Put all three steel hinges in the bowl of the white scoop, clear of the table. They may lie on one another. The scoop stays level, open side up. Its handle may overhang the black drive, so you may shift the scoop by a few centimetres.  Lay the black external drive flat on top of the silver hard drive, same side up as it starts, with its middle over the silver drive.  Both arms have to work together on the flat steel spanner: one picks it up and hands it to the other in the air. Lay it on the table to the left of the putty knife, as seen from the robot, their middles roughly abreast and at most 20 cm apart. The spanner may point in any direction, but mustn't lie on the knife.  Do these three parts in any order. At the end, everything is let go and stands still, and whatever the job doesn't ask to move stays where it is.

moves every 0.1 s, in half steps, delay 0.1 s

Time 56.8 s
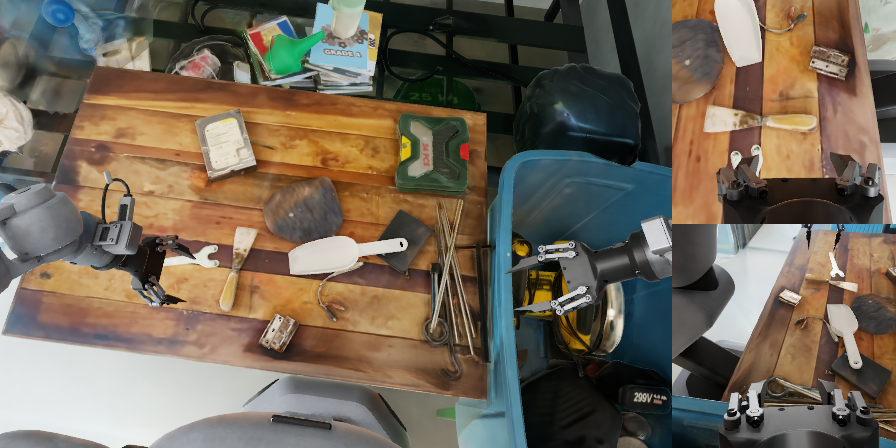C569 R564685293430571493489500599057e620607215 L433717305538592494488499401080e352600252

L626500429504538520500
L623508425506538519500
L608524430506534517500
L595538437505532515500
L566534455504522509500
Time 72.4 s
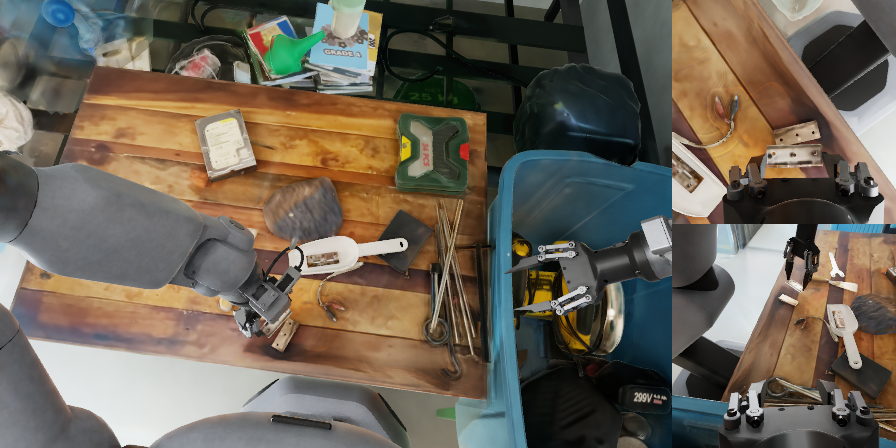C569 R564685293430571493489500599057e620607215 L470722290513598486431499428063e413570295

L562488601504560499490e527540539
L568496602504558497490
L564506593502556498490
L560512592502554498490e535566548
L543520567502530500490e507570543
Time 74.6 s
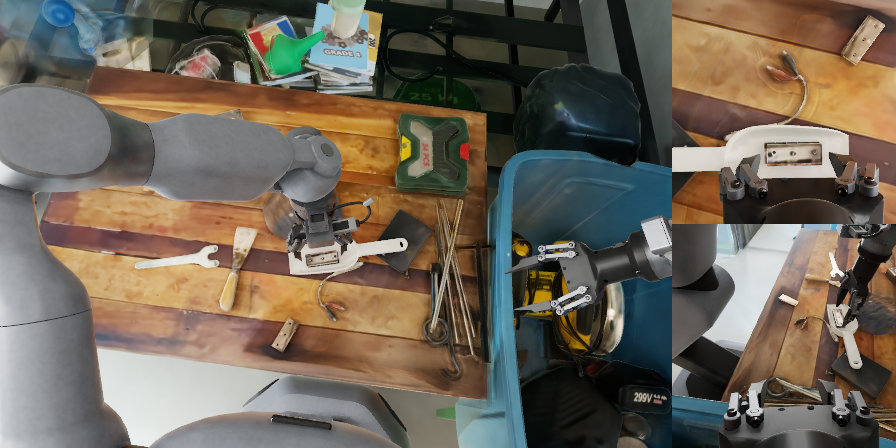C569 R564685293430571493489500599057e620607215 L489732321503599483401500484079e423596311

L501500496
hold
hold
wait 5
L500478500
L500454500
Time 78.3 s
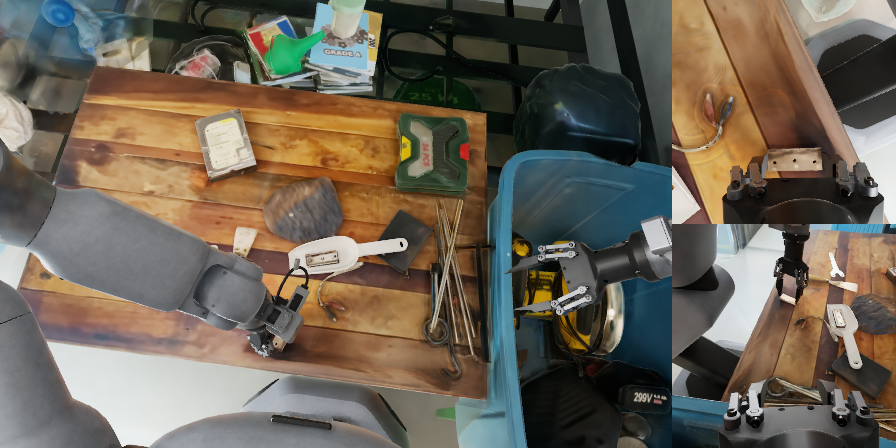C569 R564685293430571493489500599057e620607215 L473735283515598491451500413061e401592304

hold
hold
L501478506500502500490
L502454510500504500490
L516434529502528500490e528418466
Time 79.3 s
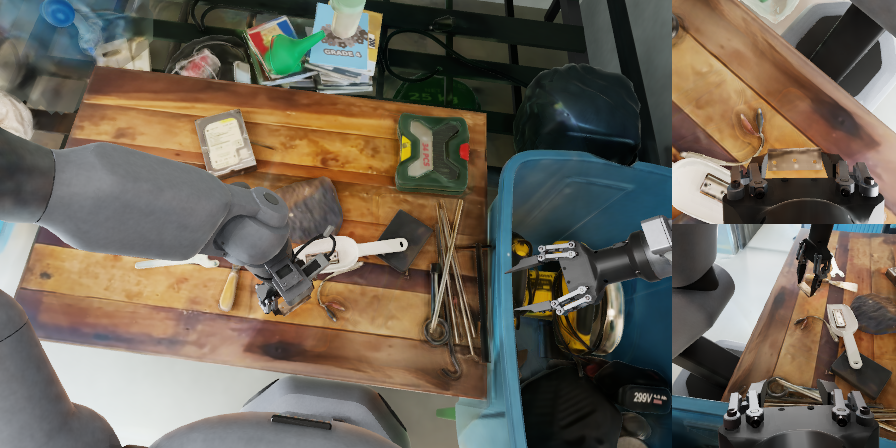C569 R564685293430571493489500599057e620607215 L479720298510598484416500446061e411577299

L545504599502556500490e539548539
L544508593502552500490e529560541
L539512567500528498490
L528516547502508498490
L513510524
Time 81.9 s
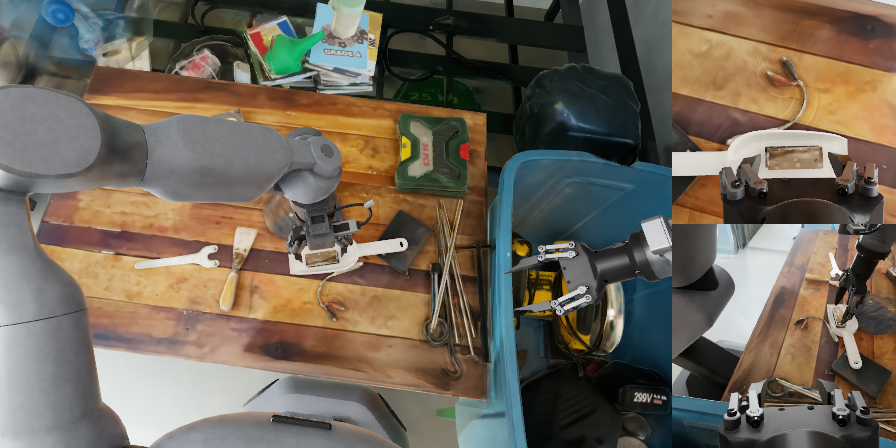C569 R564685293430571493489500599057e620607215 L489729319503598483401500485077e418596311

L507448505499470496500
L511458504498444492500e440496486
L520472506498434488500e436512489
L535480501497434486500
L541492502497434486513
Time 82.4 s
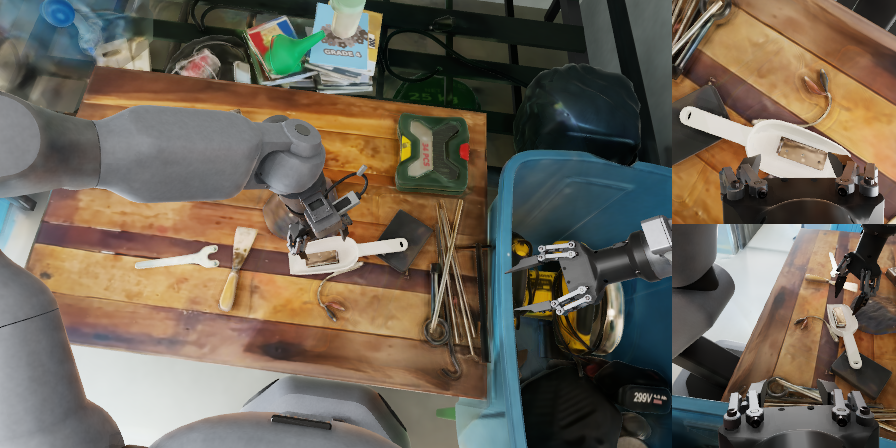C569 R564685293430571493489500599057e620607215 L494719321518597487420507441077e409595308

L542498504497434486513
L542504504496434489509
L546506503496434489500
L547508502496434491500
L547508502494432491500
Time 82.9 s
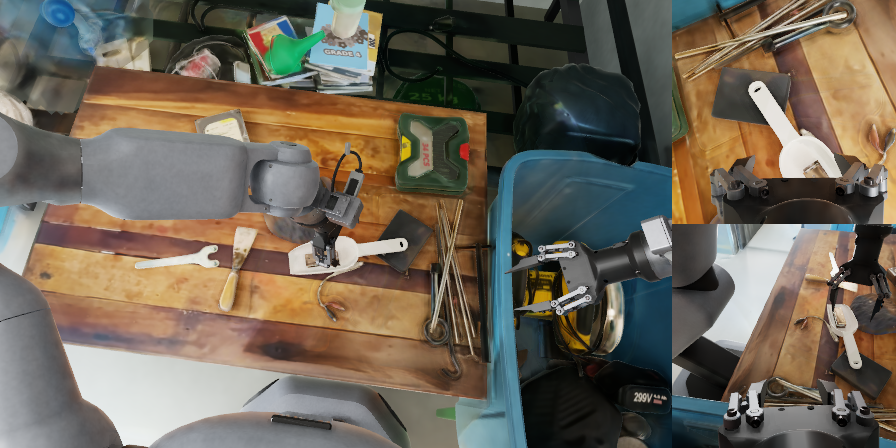C569 R564685293430571493489500599057e620607215 L504720325532595500467511406089e403602309

L551506501494434491500e535504513
L550508504494434493500e556488515
L547508511496432499500
L547510509494434499500
L555508507492434500500e587502516
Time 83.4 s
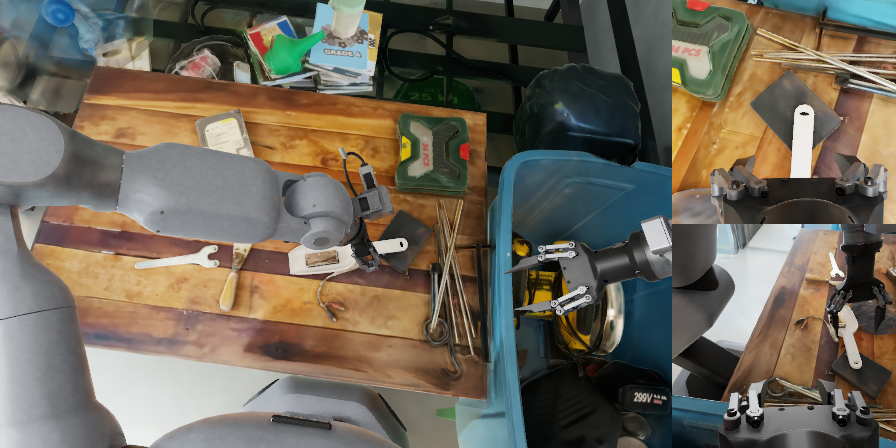C569 R564685293430571493489500599057e620607215 L517722328532593517531506405089e412607313

L555508511490434502500e603490513
L547504519491440506500
L540506516489442506500
L531502512491458504500
L522500508495474503500e518552508
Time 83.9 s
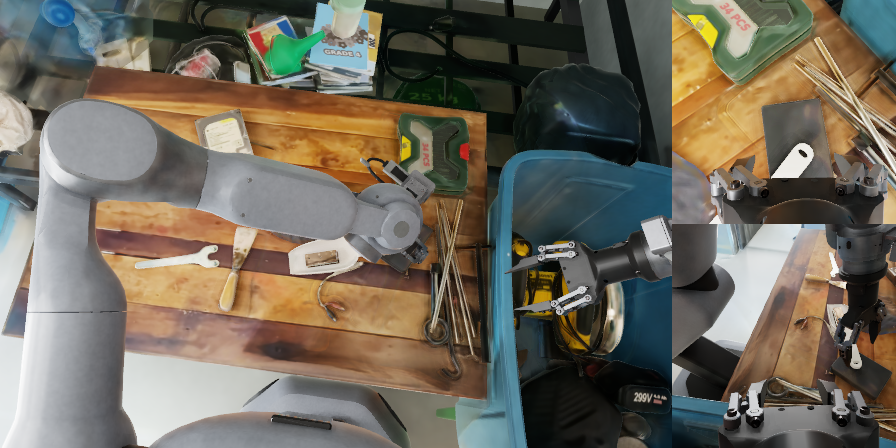C569 R564685293430571493489500599057e620607215 L528724330517596521577500436089e432610315

L510500508498488502500e499548506
L509504494
hold
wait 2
L502514510
L505530515
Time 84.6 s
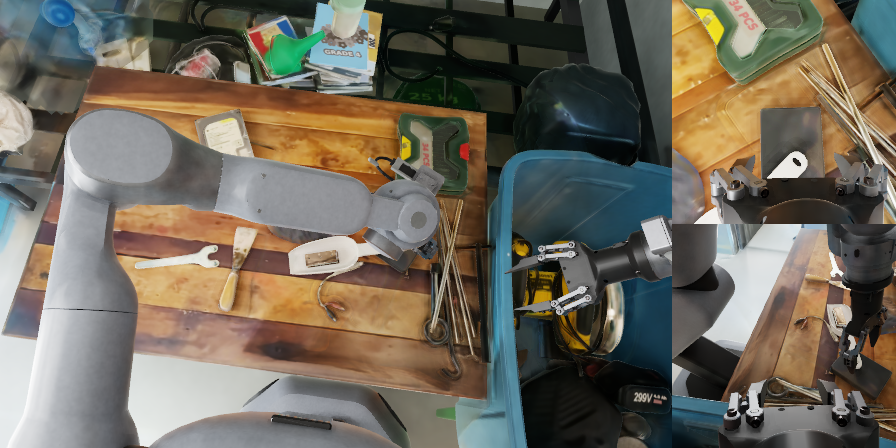C569 R564685293430571493489500599057e620607215 L530724331515597521582500443089e435617316

L504536509e496560503
L502534502e491564504
L503530495
L500524500
L500522500
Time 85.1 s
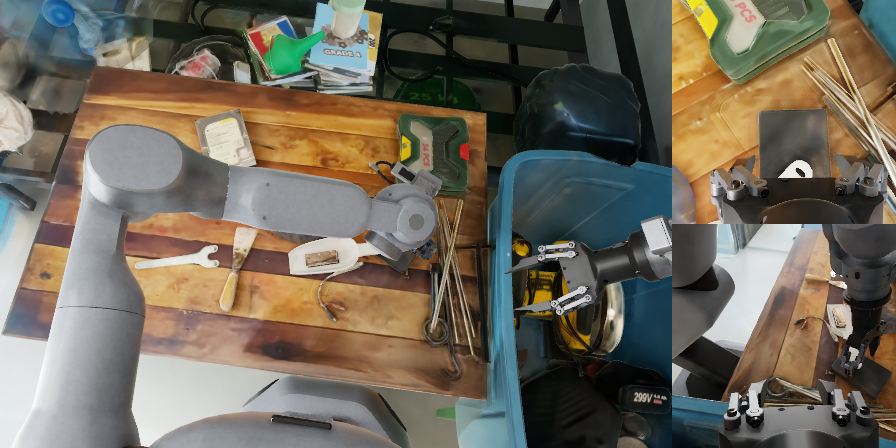C569 R564685293430571493489500599057e620607215 L530732332514597521582500443089e435627317

L500522500
L502514498500498500460e498520498
L500506500500498500460e496516499
L502502498500500498460
L500502500500500500460
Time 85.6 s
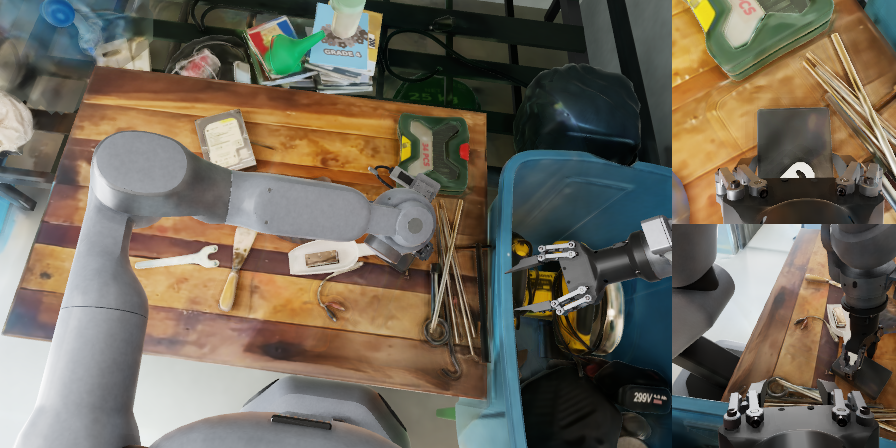C569 R564685293430571493489500599057e620607215 L530735333515597521582500443082e434630317

L500502498500500500460
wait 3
L496496509
L492492520
L485492538
L484492550
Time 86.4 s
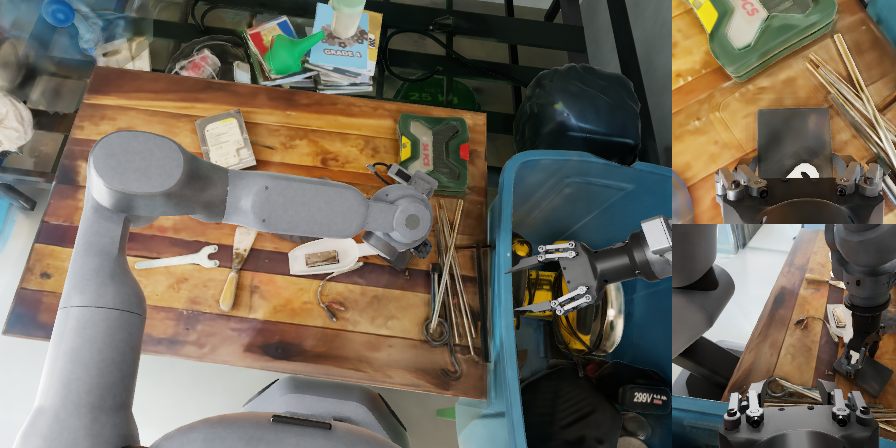C569 R564685293430571493489500599057e620607215 L529735335515597520582499443082e433630317

L481492553
L478492550
L473494545
L468494542e480474500
L471488537e485468499
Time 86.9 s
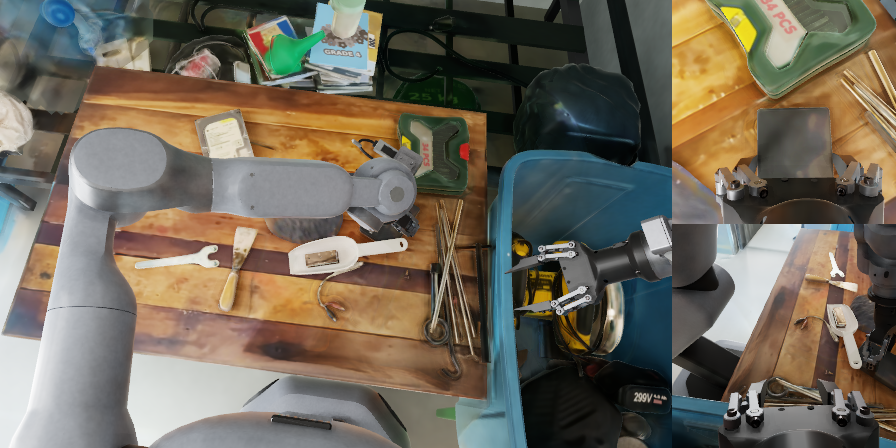C569 R564685293430571493489500599057e620607215 L524734345515597520582499443082e429628317

L476480534
L488456521
L496432511
L468422523502496500490
L433428539502490500490
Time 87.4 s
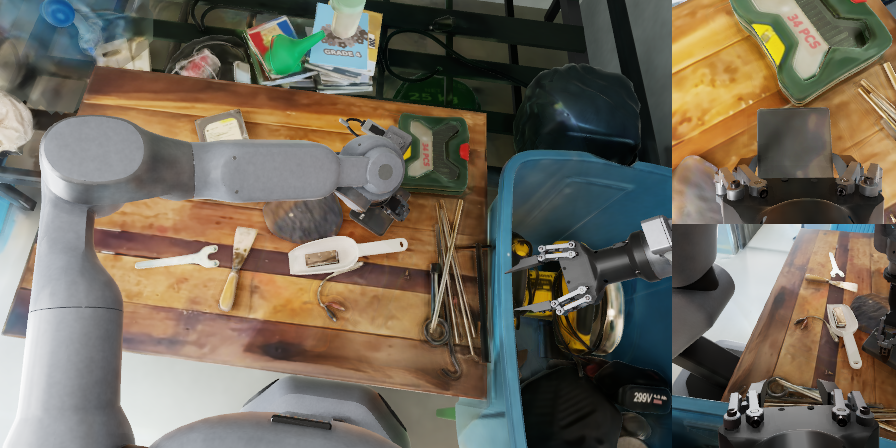C569 R564685293430571493489500599057e620607215 L518726350514597520583500444082e424621316

L399456554502474500490
L391480556502462500490e431472484
L384496553500458500490e435484483
L383496555500458500490
L383496557500458500490
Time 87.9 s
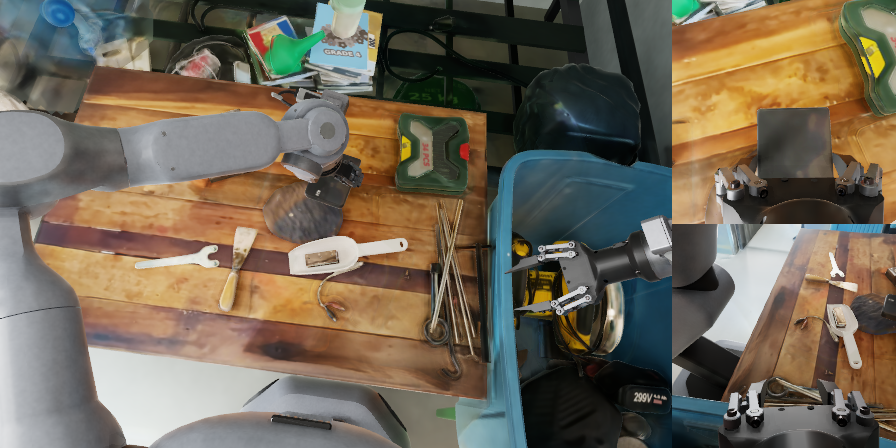C569 R564685293430571493489500599057e620607215 L492719362508597523595499469082e407615312

L383494557502458502490
L384492559502456502490e443524479
L383494557500456500490e444534479
L387500556500456498490
L385500557502456500490
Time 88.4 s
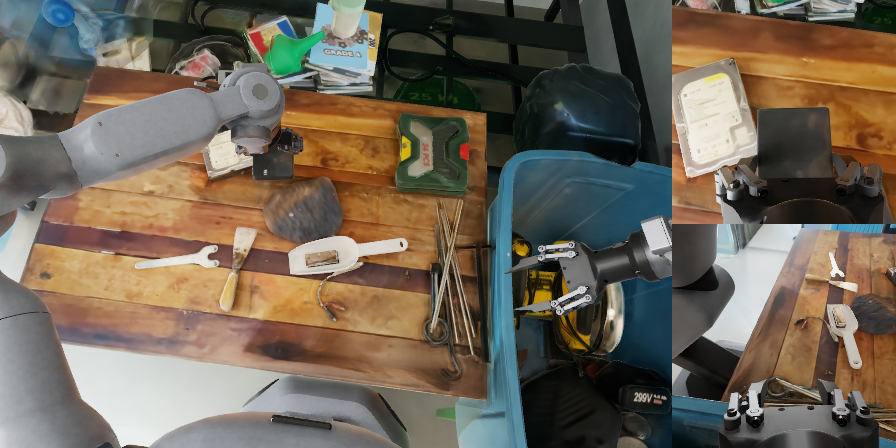C569 R564685293430571493489500599057e620607215 L461719376497597524600501508082e393619307

L391502554502464500490
L394506551500472500490e468536482
L422506539500484500490e474540485
L450504527502494498490
L481496514
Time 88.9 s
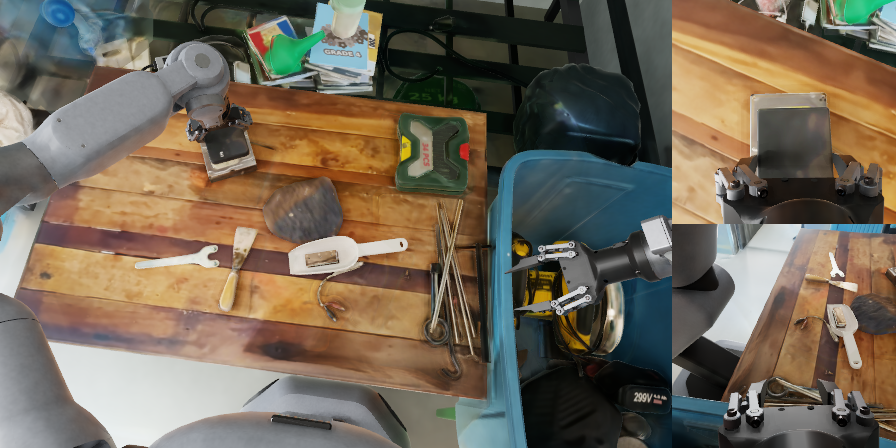C569 R564685293430571493489500599057e620607215 L436722387492597523595500531082e385624303

L491494508
L501494506
L503494505
L503494504
L500496502
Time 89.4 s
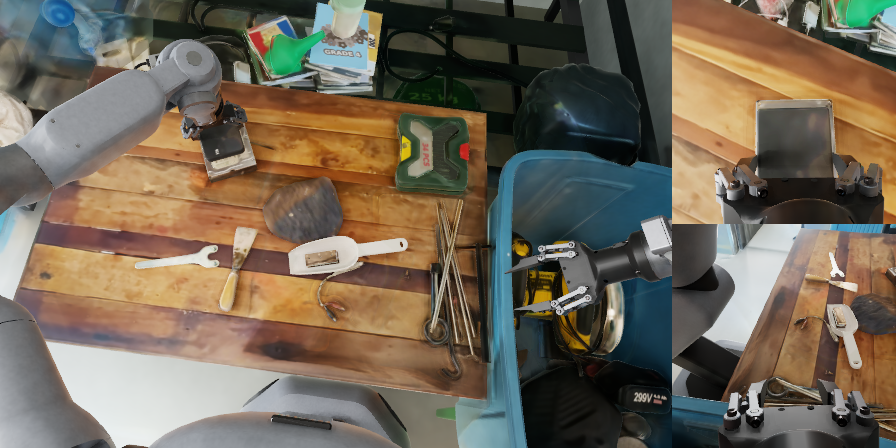C569 R564685293430571493489500599057e620607215 L435721388492597524595500532082e384625303

hold
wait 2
L502518500
L502538498
L499542496
L497532496
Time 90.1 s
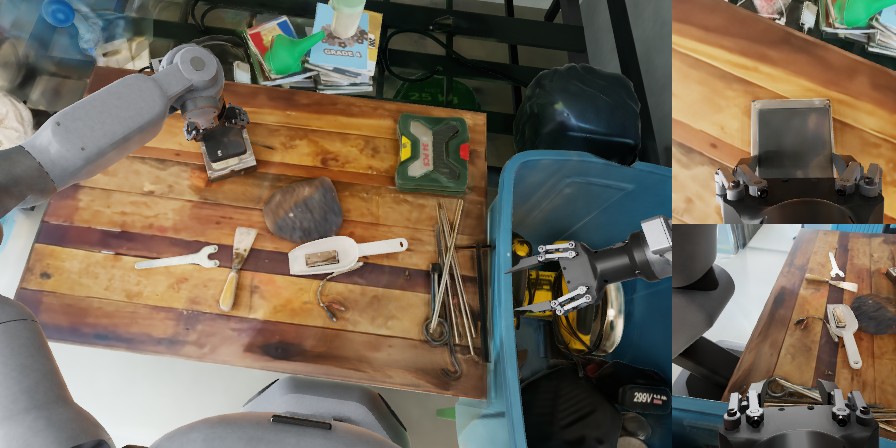C569 R564685293430571493489500599057e620607215 L435725388492597524595500531082e385626303

L498514498498500500514
L498506498498500500508e498516498
L498504498500500500506e498514498
L499506496
L497506496
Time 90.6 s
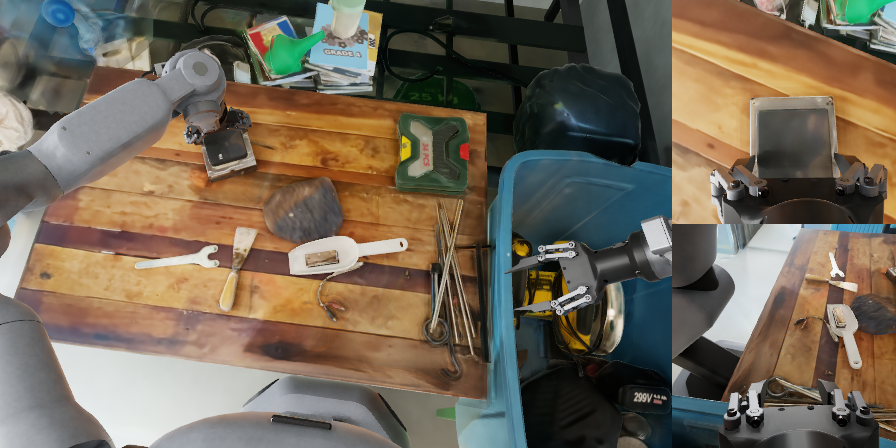C569 R564685293430571493489500599057e620607215 L435727388492597524595500531089e385629303

L500504498
hold
hold
L500484498
L500464500
L500440502
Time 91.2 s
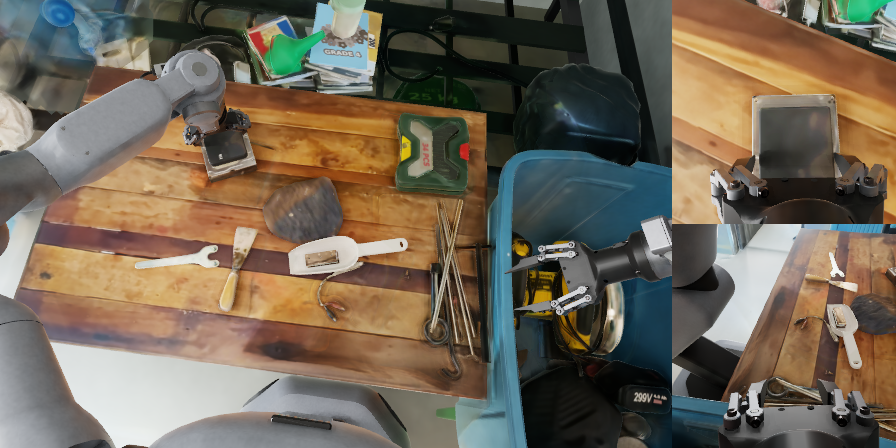C569 R564685293430571493489500599057e620607215 L435725388492597524595500531089e384627302

L498428500
L485420489
L474420475
L474442475
L482462481
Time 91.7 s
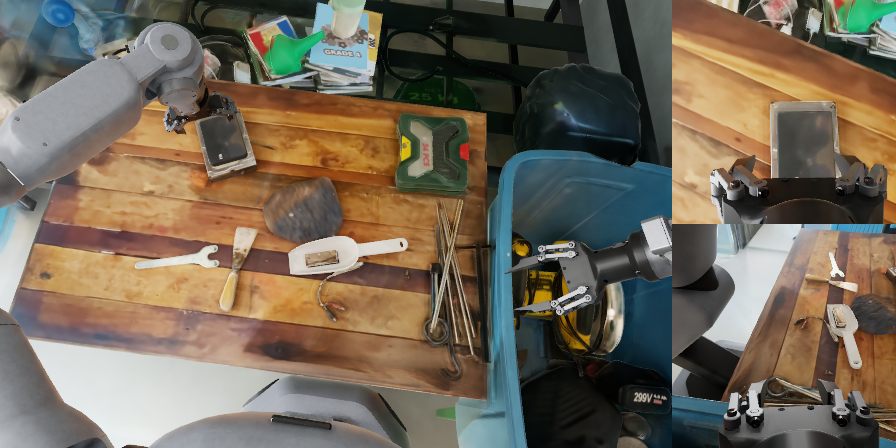C569 R564685293430571493489500599057e620607215 L430707384492597524595500532089e379622299

L491484488
L497492496
hold
hold
hold
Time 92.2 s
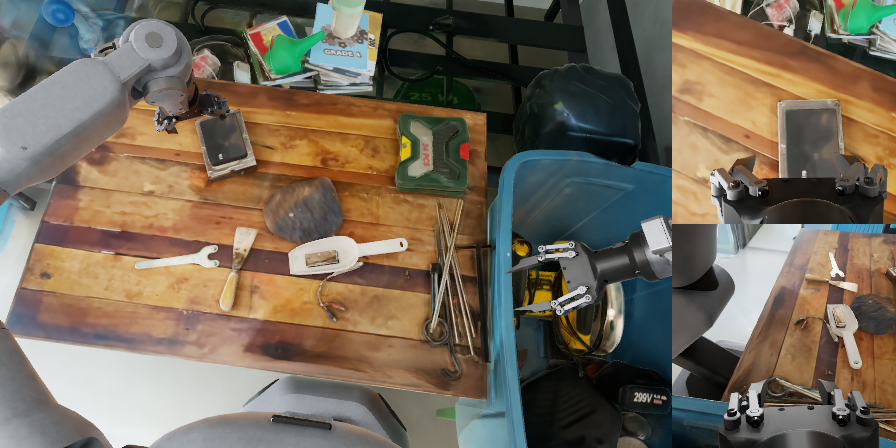C569 R564685293430571493489500599057e620607215 L429705382492597524595500531089e376620297

hold
hold
hold
hold
hold
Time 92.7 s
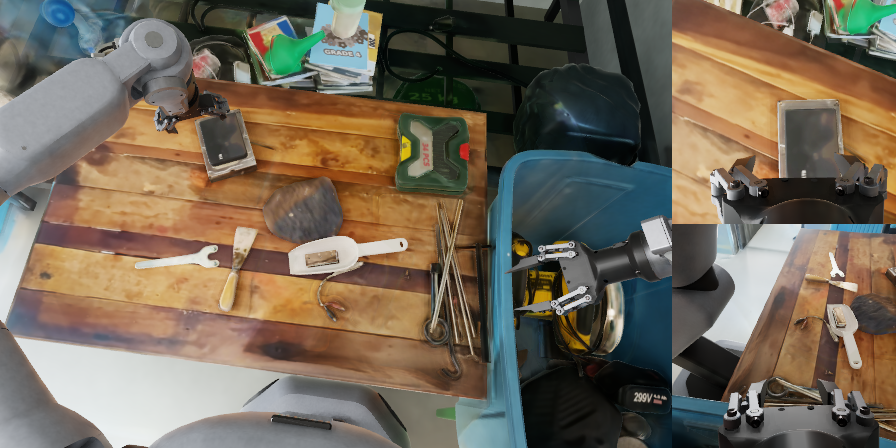C569 R564685293430571493489500599057e620607215 L429705382492597524595500531089e376620297

hold
hold
hold
hold
hold
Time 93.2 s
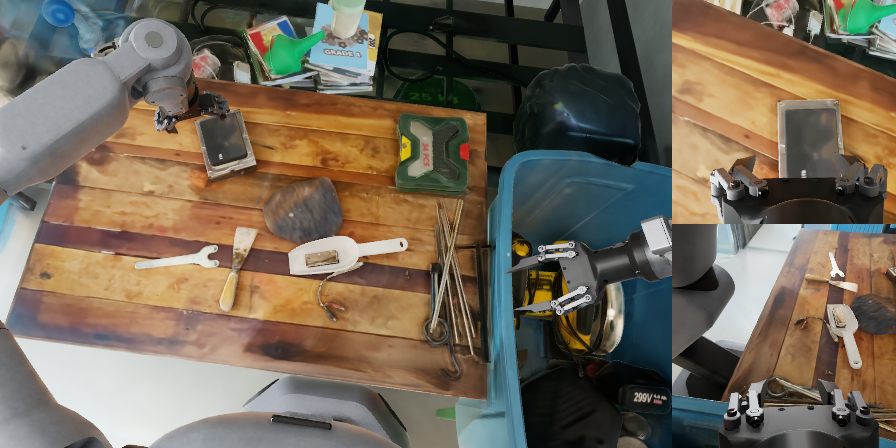C569 R564685293430571493489500599057e620607215 L429705382492597524595500531089e376620297

done
